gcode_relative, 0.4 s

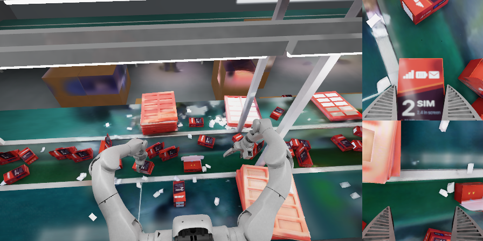R 557 -363 200, 10 25 -96, 0 97 25, 118. L 576 312 116, 12 14 -98, 93 -35 7, 91. Camera -107 34 1324, 68 -3 -73, -6 -100 -2

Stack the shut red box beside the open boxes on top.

T1 G91 G1 X0.0 Y0.0 Z0.0 A0.0 B0.0 C0.0 S118.1
T2 G91 G1 X-37.9 Y-42.8 Z16.7 A-3.7 B2.6 C5.5 S50.0
